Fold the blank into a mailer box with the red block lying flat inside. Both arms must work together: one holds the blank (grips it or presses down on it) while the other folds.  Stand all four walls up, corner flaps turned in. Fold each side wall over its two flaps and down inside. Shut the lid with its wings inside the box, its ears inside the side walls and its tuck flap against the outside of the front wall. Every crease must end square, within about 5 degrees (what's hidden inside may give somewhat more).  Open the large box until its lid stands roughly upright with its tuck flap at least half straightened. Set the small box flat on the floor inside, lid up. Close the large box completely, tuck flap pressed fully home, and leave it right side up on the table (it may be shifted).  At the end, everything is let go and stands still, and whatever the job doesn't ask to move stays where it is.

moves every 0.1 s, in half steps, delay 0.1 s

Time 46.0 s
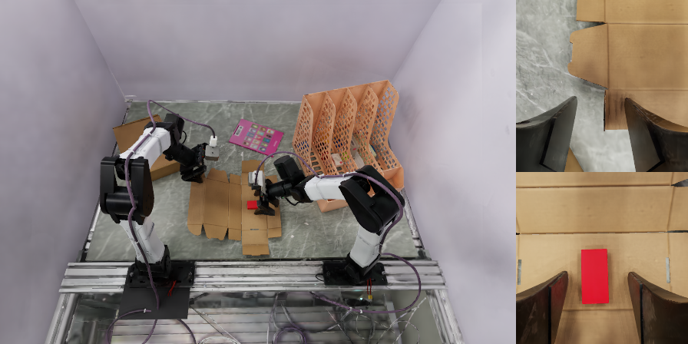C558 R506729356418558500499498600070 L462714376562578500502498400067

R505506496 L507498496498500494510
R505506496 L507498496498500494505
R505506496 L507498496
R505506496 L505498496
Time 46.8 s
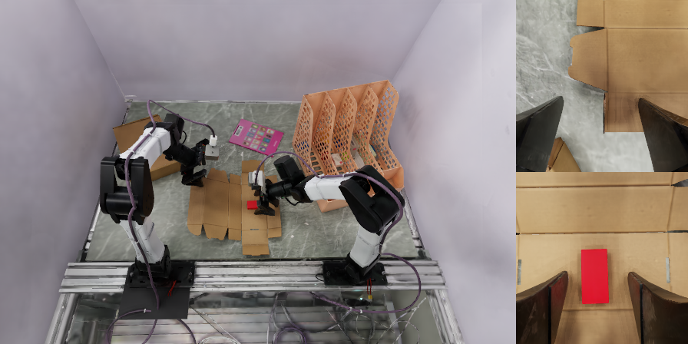C558 R506729356418558500499498600070 L463713376564577500502498400087

R505506496 L532502507475494512500
R505506496 L546500513464490518500
R505506496 L551506509453488523500
R505506496 L541514496448484527500
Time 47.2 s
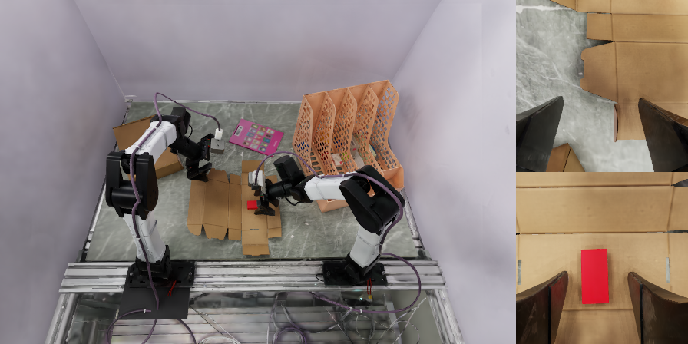C558 R506729356418558500499498600070 L468711380563577496502493400087

R505506496 L525514488450484528500
R505506496 L515512483456484527500
R505506496 L505510477465488524500
R505506496 L504510480469490522500
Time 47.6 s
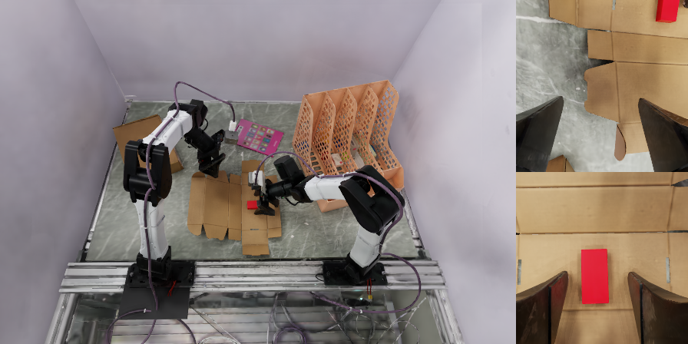C558 R506729356418558500499498600070 L474711383559579486507478403087

R505506496 L503510482473492521500
R505506496 L507512487475492520500
R505506496 L508514487475494520500
R505506496 L508512487473494521500
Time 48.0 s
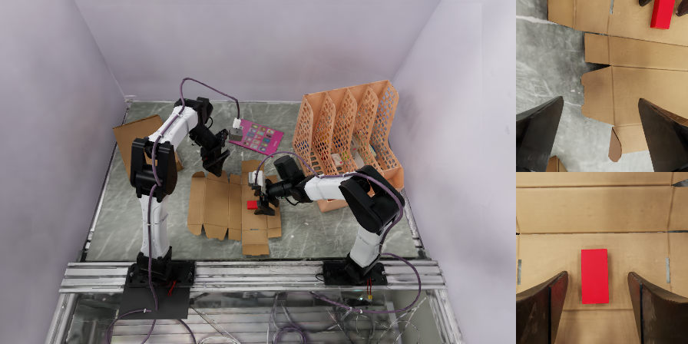C558 R506729356418558500499498600070 L477711383556580480512468406087

R505506496 L507512487475496520500
R505506496 L499512484478496517500
R505506496 L493512479484498516500
R505506496 L491510480488498514500
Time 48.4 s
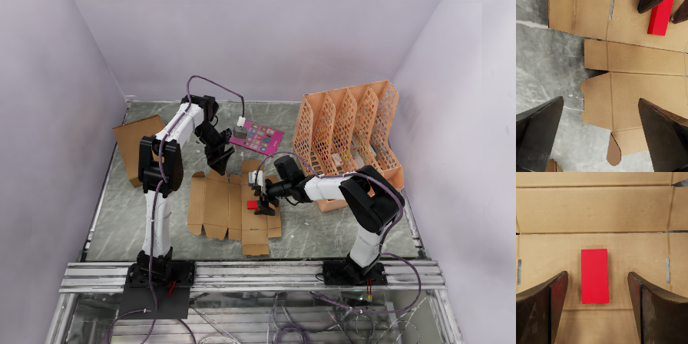C558 R506729356418558500499498600070 L479711384554581476515463408087

R505506496 L491510484490498514500
R505506496 L491510486492500513500
R505506496 L491510486492500513500
R505506496 L494510489493500511500
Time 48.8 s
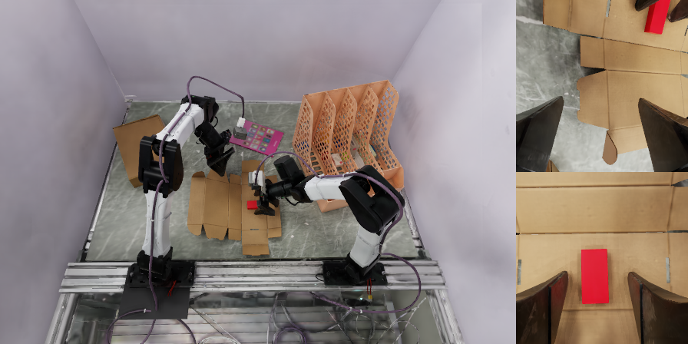C558 R506729356418558500499498600070 L479711382553581474516461410087

R505506496 L496510493494500508500
R505506496 L497506497
R505506496
R505506496
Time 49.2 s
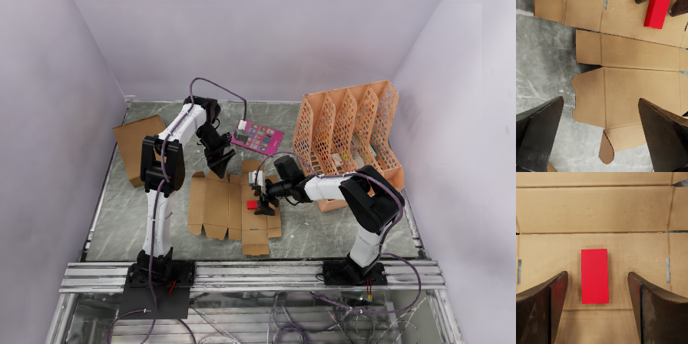C558 R506729356418558500499498600070 L478713381549582471518458411087

R505506496
R505506496
R505506496
R505506496 L497512499
R505506496 L492524496503500501500
R505506496 L489532493501498504500
R505506496 L491528492
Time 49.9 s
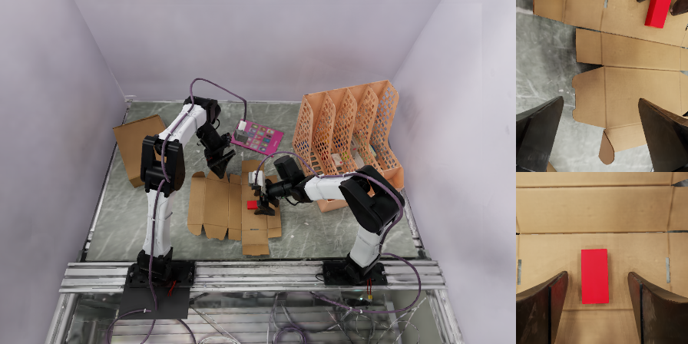C558 R506729356418558500499498600070 L478714380548582471518458411087

R505506496 L491520499
R505506496 L492514502506500500500
R505506496 L491516499506500500500
R505506496 L492516496507500502500
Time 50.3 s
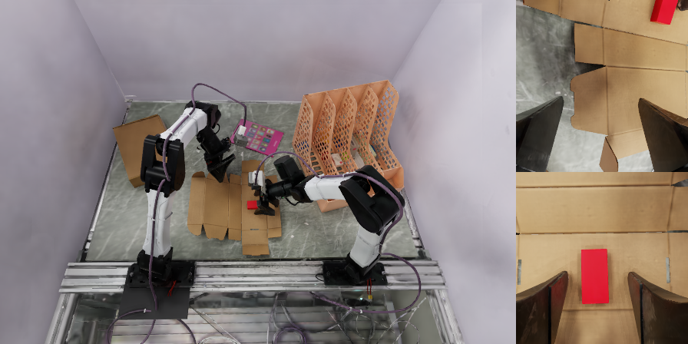C558 R506729356418558500499498600070 L477718379547583470519457412087

R505506496 L491516497507498502500
R505506496 L491512499509498501500
R505506496 L492502502508498499500
R505506496 L495494504510500499500
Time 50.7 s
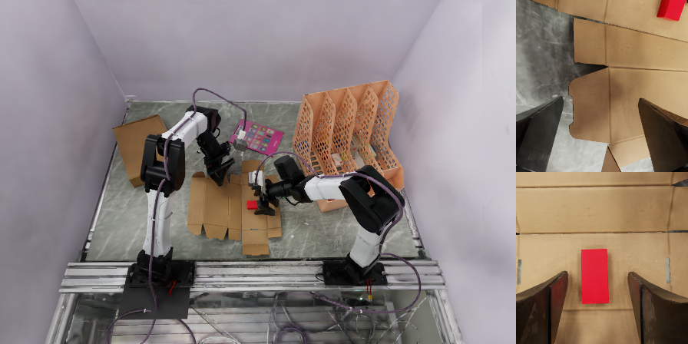C558 R506729356418558500499498600070 L476722378546583468520456413087

R505506496 L495486506510500499500
R505506496 L495486506510500499500
R505506496 L495486504508500498500
R505506496 L497486503508500498500
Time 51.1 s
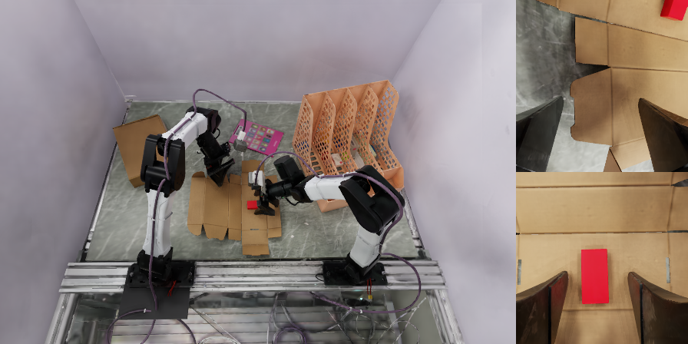C558 R506729356418558500499498600070 L476723378545584469520457412087

R505506496 L497486503508500498500
R505506496 L497488503506498498500
R505506496 L497494503
R505506496
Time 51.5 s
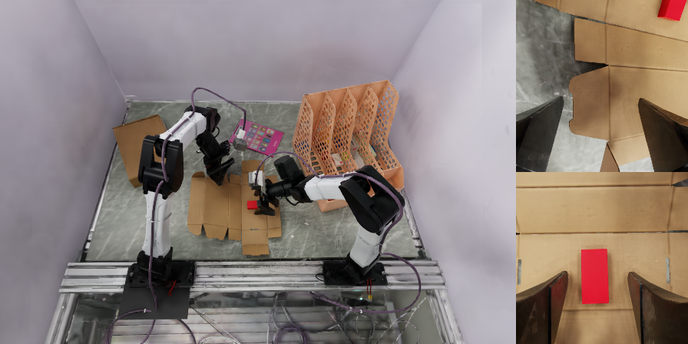C558 R506729356418558500499498600070 L476721378546584472520459411087

R505506496 L496506501
R505506496 L497506499
R505506496 L497504499
R505506496 L499504498
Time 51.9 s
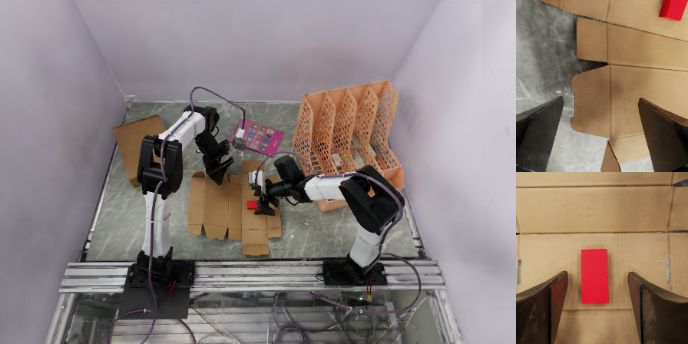C558 R506729356418558500499498600070 L476720379547584473520460411087

R505506496 L499504498
R505506496
R505506496
R505506496
R505506496
R505506496
R505506496
R505506496
R505506496
R505506496
R505506496
R505506496 L502500493504504501460
R505506496 L504498486511506501460
R505506496 L505492484523512501460
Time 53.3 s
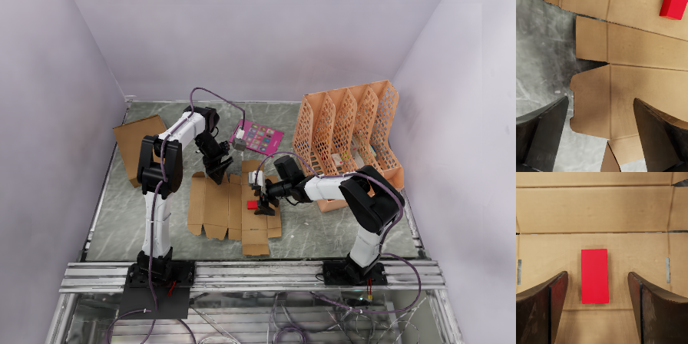C558 R506729356418558500499498600070 L475721378546584472520459411063

R505506496 L512474490540516500460
R505506496 L516456503552522498460
R505506496 L523454512560526498471
R506506498 L521464514558526498492
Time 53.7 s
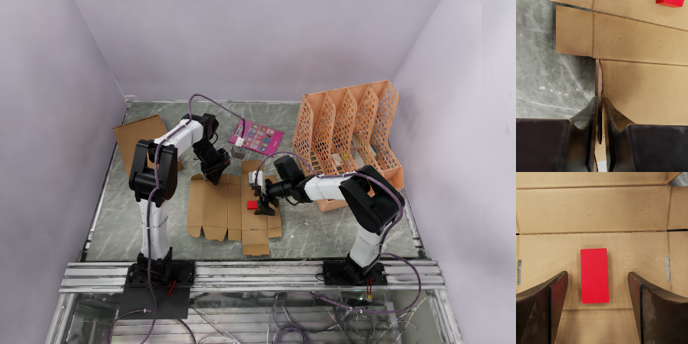C558 R506729356418558500498499600069 L474721373544587479517469406004

R506506498 L519476507551524501500
R506506498 L518480509542520499500
R506506498 L518480509533518498500
R506506498 L516480512522514497499
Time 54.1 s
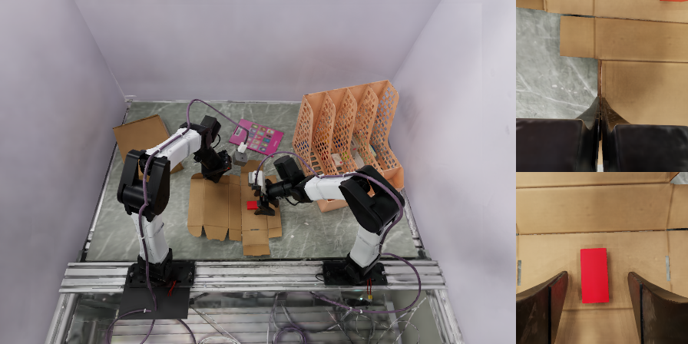C558 R506729356418558499498499600069 L475719373541591494509489401001

R506506498 L516480512518512496499
R506506498 L516480512514510498499
R506506498 L515480508512510498499
R506506498 L515480508511510496499
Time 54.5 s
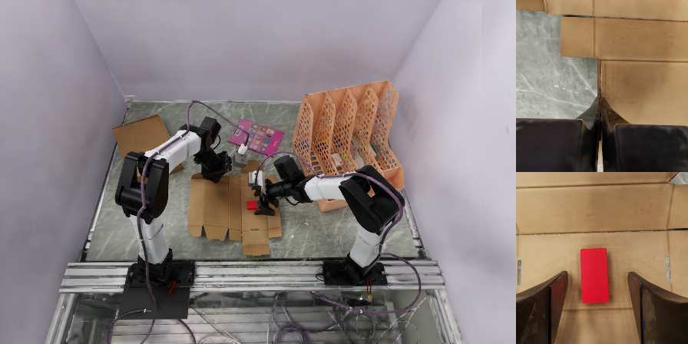C558 R506729356418558499498499600069 L475719373541591495508492401001

R506506498 L515482508511508496499
R506506498 L513484508509506495499
R506506498 L509488508507504496499
R506506498 L506494506
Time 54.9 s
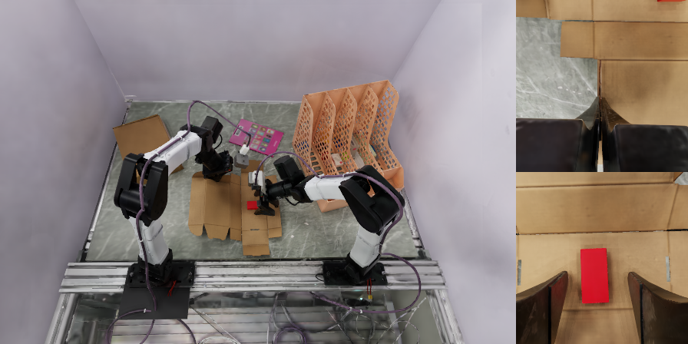C558 R506729356418558499498499600069 L476718373541591497504495400001

R506506498 L502498508
R506506498 L502498508
R506506498 L502498506
R506506498 L502498506
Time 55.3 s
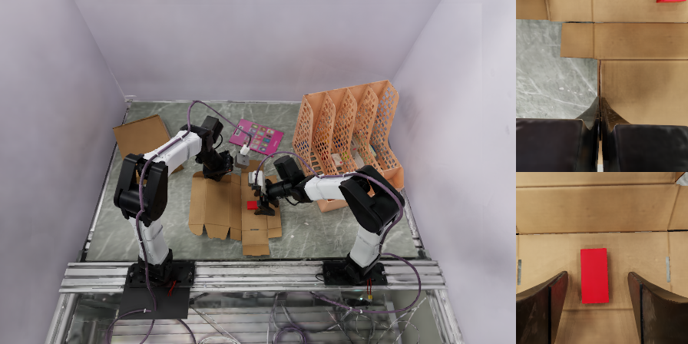C558 R506729356418558499498499600069 L476717373541591498503496400001

R506506498 L504498505
R506506498 L504498505
R506506498 L503498503
R506506498 L503498503
R506506498 L503498503
R506506498 L503498503
R506506498 L503498503
R506506498 L503498503
R506506498 L503498503
R506506498 L503498503
R506506498 L503498503
R506506498 L503498503
R506506498
R506506498
R506506498 L503494503502500493499
R506506498 L506492505502500487499
R506506498 L512488505500500481499
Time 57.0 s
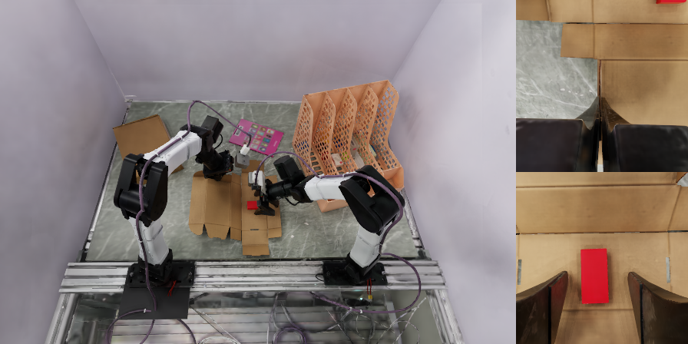C558 R506729356418558499498499600069 L477717373542591498502496400001

R506506498 L514490504502500479499
R506506498 L513492507502500479499
R506506498 L513494507502500479499
R506506498 L513496507502500479499
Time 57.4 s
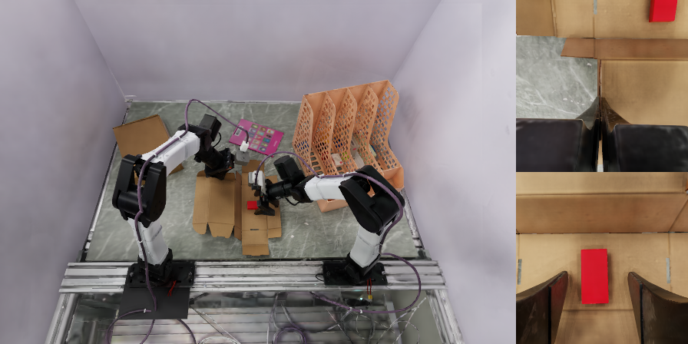C558 R506729356418558499498499600069 L480715373552585498502496400001

R506506498 L514496506502500479499
R506506498 L508496506503498484499
R506506498 L510498505503498484499
R505506496 L512500505503498482499
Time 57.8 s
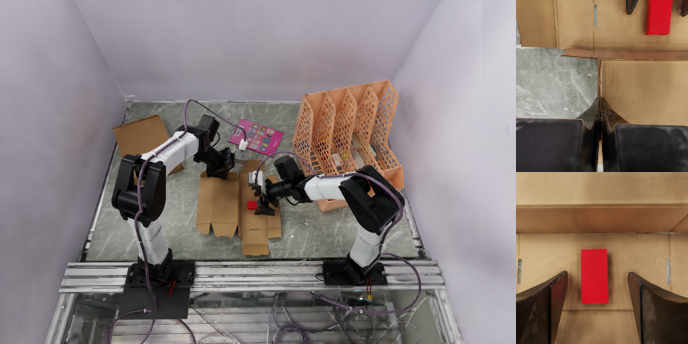C558 R506729356418558500499499600069 L483715374559581497501496400001

R506506498 L508500504501498485499
R506506498 L509500503501498485499
R505506496 L509500503501498485499
R505506496 L509500503502496487499
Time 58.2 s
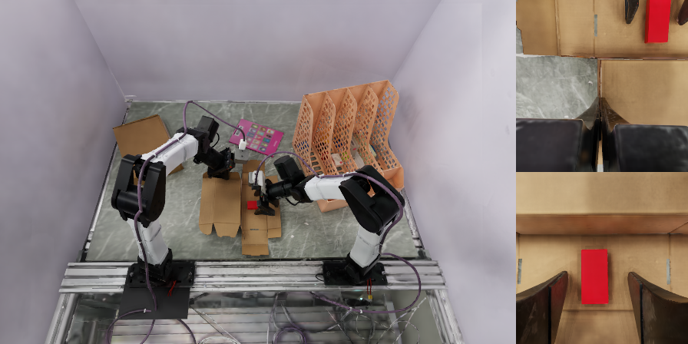C558 R506729356418558500499499600069 L485715374563578497500496400001

R505506496 L508500504501496489499
R506506498 L503498503500496494499
R505506496 L501498502501496496499
R505506496 L499498503
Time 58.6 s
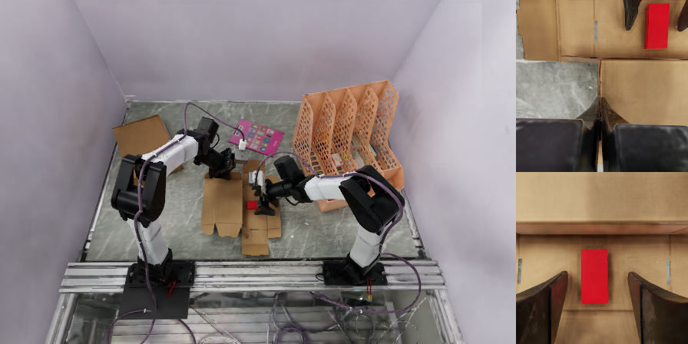C558 R506729356418558500499499600069 L486716374566576498500497400001

R505506496 L499498503
R505506496 L499498503
R505506496 L499498503
R506506498 L497496503
